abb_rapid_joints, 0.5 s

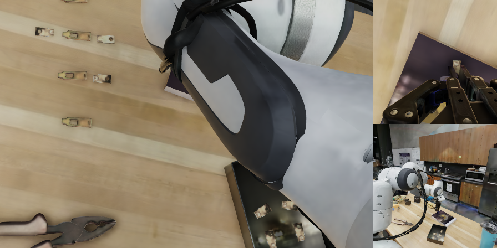R joints 6 14 -7 -114 4 130 81, 604 -14 41, 2 1 -100, 100 9 2, 11. Camera 297 206 695, 27 -27 -92, -7 -96 26
MoveAbsJ [5.7,14.4,-7.5,-114.1,3.5,129.9,81.2], vmax, fine, tool0;
g_MoveTo 11.2;

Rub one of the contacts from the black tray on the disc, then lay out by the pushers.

MoveAbsJ [7.9,11.3,-0.2,-116.0,-0.1,128.2,41.1], vmax, fine, tool0;
g_MoveTo 0.0;
